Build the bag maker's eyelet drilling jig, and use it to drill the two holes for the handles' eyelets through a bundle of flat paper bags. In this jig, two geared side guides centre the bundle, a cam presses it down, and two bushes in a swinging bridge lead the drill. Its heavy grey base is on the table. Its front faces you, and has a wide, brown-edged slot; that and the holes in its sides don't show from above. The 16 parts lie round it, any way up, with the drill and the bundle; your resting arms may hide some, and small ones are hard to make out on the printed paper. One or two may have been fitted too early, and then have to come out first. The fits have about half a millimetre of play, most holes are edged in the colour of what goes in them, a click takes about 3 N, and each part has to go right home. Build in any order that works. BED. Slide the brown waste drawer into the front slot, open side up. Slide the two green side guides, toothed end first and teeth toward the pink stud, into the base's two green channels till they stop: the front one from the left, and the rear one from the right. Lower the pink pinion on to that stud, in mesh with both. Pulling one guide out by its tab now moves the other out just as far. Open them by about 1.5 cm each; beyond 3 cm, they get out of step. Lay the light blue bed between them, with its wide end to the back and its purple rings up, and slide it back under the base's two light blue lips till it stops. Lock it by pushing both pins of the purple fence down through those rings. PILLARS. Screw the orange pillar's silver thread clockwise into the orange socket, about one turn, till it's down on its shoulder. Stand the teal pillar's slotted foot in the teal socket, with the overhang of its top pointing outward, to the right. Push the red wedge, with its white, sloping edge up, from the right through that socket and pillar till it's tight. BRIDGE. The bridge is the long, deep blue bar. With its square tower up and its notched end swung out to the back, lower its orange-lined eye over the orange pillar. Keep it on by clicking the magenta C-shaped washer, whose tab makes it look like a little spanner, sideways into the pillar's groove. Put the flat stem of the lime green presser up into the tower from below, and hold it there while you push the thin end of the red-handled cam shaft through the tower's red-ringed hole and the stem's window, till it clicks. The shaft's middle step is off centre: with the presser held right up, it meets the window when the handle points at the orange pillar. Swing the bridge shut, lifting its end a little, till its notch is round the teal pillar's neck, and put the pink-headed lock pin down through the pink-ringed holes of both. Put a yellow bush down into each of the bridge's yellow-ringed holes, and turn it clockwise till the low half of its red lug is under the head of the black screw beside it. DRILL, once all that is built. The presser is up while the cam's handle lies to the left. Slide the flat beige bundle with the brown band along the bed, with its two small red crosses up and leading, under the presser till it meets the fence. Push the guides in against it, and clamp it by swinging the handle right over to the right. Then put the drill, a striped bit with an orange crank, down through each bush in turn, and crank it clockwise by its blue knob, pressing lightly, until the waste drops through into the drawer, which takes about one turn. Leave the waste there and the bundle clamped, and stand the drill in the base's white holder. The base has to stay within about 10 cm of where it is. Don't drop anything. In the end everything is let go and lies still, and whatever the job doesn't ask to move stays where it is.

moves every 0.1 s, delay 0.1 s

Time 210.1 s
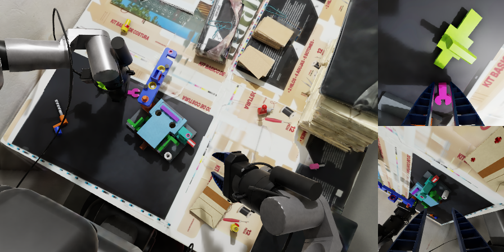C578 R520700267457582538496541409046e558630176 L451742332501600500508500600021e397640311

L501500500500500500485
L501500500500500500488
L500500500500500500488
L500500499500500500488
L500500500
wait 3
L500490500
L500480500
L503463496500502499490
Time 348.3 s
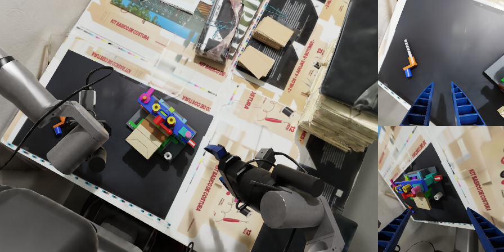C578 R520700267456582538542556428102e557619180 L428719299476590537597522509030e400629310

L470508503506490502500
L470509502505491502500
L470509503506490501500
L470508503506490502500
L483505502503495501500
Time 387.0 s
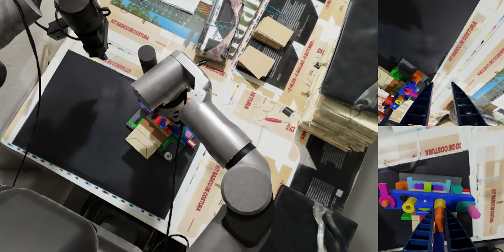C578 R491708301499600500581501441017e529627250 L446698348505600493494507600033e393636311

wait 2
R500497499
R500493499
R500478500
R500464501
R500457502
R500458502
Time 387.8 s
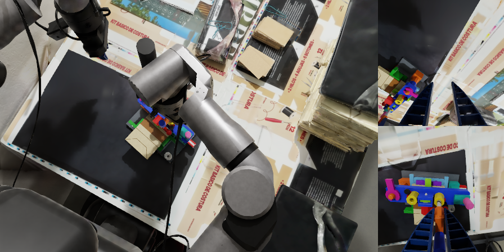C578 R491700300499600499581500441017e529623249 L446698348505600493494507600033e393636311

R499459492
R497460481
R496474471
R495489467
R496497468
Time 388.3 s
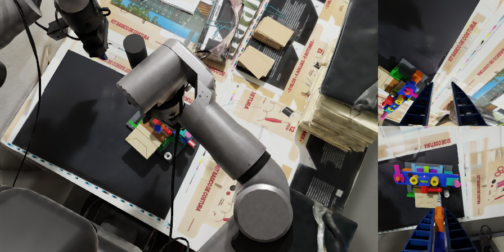C578 R490685292499600499580501440017e532615245 L446698348505600493494507600033e393636311

R496509473
R496519475
R497521478
R499525486
R500530493
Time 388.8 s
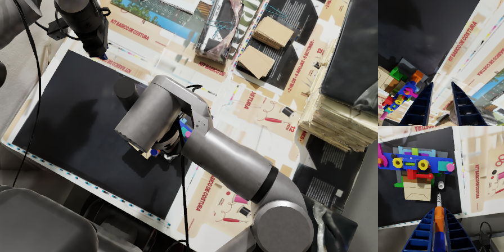C578 R488691279499600500581501441017e539616239 L446698348505600493494507600033e393636311

R500531494
R500519495
R500515498
R500515501
R499516499
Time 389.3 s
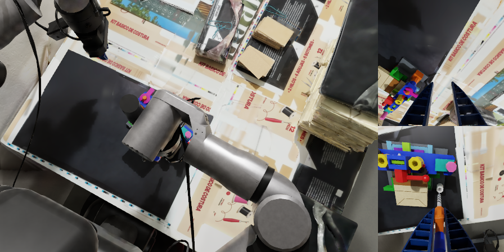C578 R488703277499600500581501441017e540621239 L446698348505600493494507600033e393636311

R499513499
R499510500
R500508500
R500507500
R500507500
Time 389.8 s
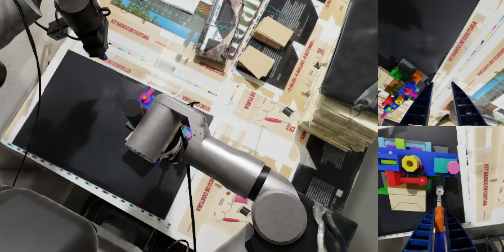C578 R488709277499600500581501441017e540624240 L446698348505600493494507600033e393636311

R499507500
R499506501
R500503501
hold
hold
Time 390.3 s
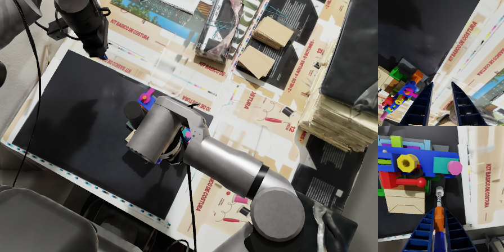C578 R488711277499600500581501441017e540626241 L446698348505600493494507600033e393636311

hold
R501500501499500501490
R501502501
R501503500
R500503500
R500503500
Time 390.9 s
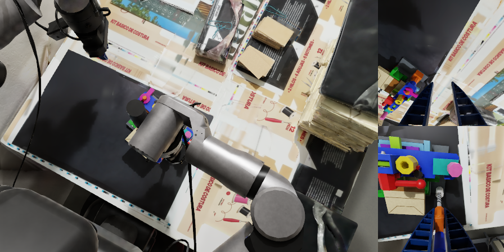C578 R488712277498600499580501441017e540626241 L446698348505600493494507600033e393636311

R500504500
R500505499
R500506499
R500506499
R500506499
R500506498
R500506498
R500506498
R500506498
R500506498
R500506498
R500506498
R500506498
R500506498
R500506498
R500506498
R500502497
R500498496
R500499496
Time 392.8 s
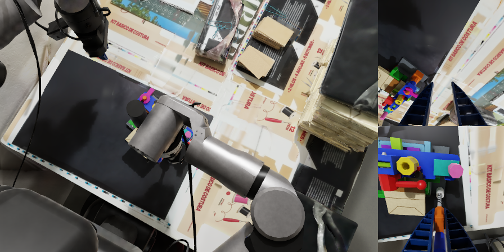C578 R488712277498600499581501441017e540626240 L446698348505600493494507600033e393636311

R500501498
R500503500
R500504499
R500504499
R500503499
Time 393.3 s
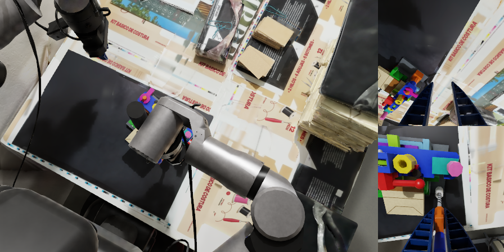C578 R488713277498600499581501441017e540627240 L446698348505600493494507600033e393636311

R499502499
hold
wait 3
R500505501
R500510502
R501510501
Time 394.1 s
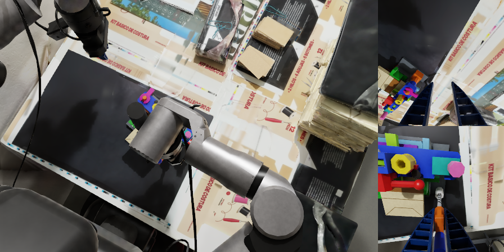C578 R488715277498600499581501441017e540628241 L446698348505600493494507600033e393636311

R501508500
R500507501
R500507500
R500507500
R500505500
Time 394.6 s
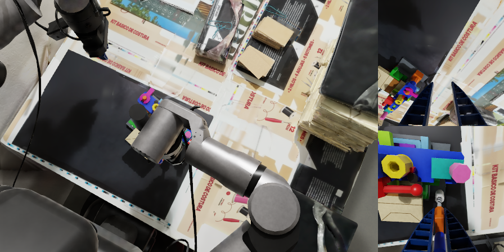C578 R488719277498600499581501441017e540630241 L446698348505600493494507600033e393636311

R500503500
R501502501
R501502501
hold
hold
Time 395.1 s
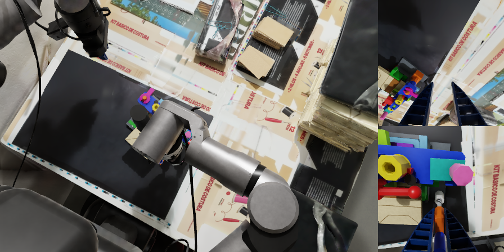C578 R488720277498600499581501441017e540631241 L446698348505600493494507600033e393636311

hold
hold
R500500500499500500516
R500500500499500500516
R500500500500500500512
hold
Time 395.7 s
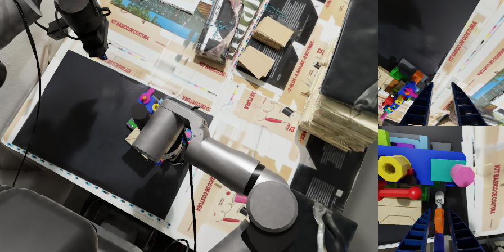C578 R488720277498600498581501441031e540631242 L446698348505600493494507600033e393636311

hold
hold
hold
R501490500
R501480500
R512471500505503504500
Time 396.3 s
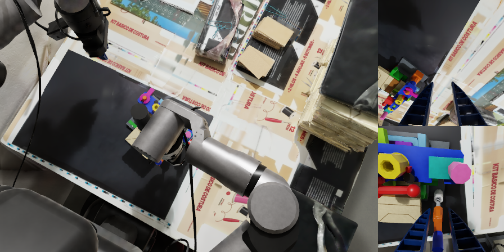C578 R488718276498600497580500440031e541630239 L446698348505600493494507600033e393636311

R523469496509507509500
R532476492510510512500
R532484490510510513500
R521492493506506508500
R521493493506506508500
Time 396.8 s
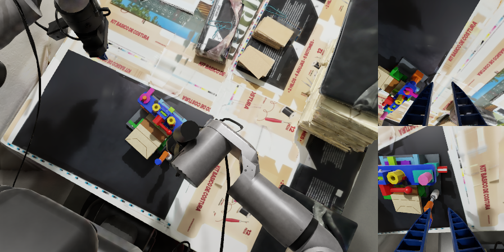C578 R500707274482598513570522432031e555624217 L446698348505600493494507600033e393636311

R524490492509508513500
R523494493505507508500
R521496493504506507500
R518493495506505509500
R525494494505507508500
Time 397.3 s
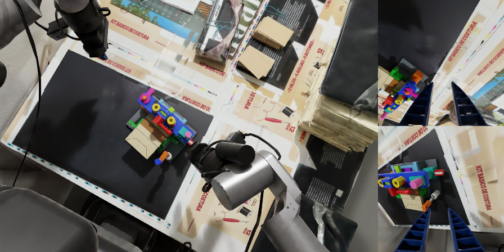C578 R509703271468591525558540430031e559621197 L446698348505600493494507600033e393636311

R514497496503504505500
R512497498502504504500
R510496497503503505500
R512497498503503504500
R510498498502503503500
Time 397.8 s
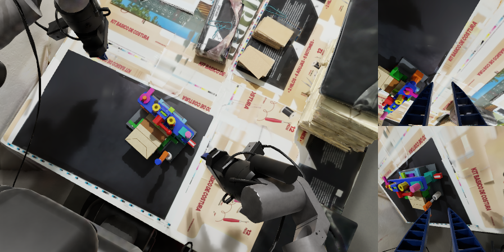C578 R516701269460586533549550428031e558619185 L446698348505600493494507600033e393636311

R508498499502502503500
R508498498502502503500
R508498498501502503500
R508498499501502503500
R505498499
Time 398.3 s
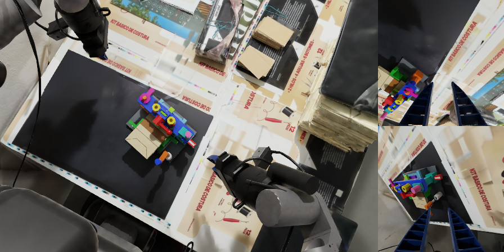C578 R519700268457582537543555428031e557618181 L446698348505600493494507600033e393636311

R503500499
hold
hold
hold
L510502489501505500507
L520503479502511500507
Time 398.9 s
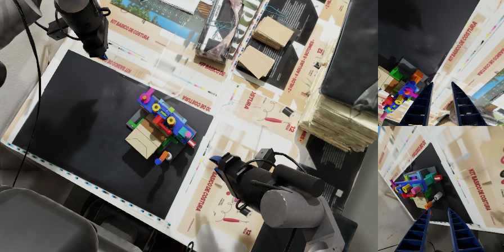C578 R520700267456582538542555428031e557617180 L446698347505600493495507600034e394636311

L526505473502514500500
L526506473501513501500
L525506472501513501500e511496499
L525505472502513500500e511493499
L524505473502514501500
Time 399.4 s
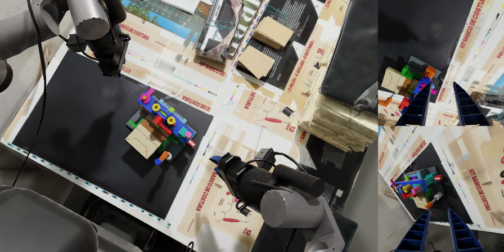C578 R520700267456582538542555428031e557617180 L458700334504600495517504598039e398636311

L525505473502514501500
L526505472502514501500
L526505472502514500500
L526506472502514500500
L524506474501513501500
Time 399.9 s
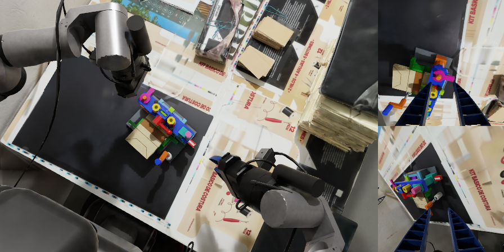C578 R520700267456582538542555428031e557617180 L470703321502600498540501592039e406636310

L515504484501508501500e515493496
L511509489501505501500e510495497
L509513491501505501500
L510514488500506500500
L508512491500505500500
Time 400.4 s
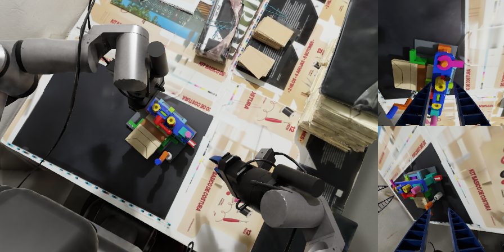C578 R520700267456582538542555428031e557617180 L478707313501600499552500586039e413636308

L506510492501504501500
L505508493
L503508496
L501508498
L500509499
